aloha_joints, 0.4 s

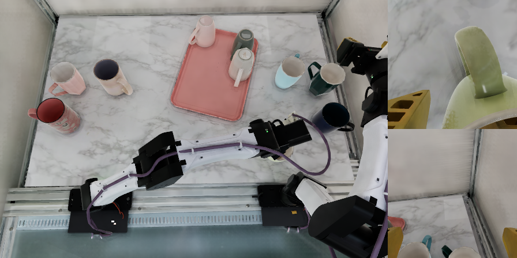R joints -30 64 55 -9 -23 -7, 356 -442 308, 95 -12 -28, -13 -99 -1, 88. L joints -75 141 125 -45 -13 -18, 178 -260 65, 32 -40 -86, -81 -58 -3, 37. Camera -34 7 810, 32 -1 -95, -2 -100 0
[-1.316, 2.460, 2.184, -0.794, -0.225, -0.306, 0.40, -0.519, 1.111, 0.966, -0.155, -0.402, -0.114, 0.95]

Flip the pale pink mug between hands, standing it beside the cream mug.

[-1.272, 1.900, 1.857, -0.693, -0.280, -0.283, 0.41, -0.070, 1.183, 1.016, -0.126, 0.128, 0.043, 0.95]
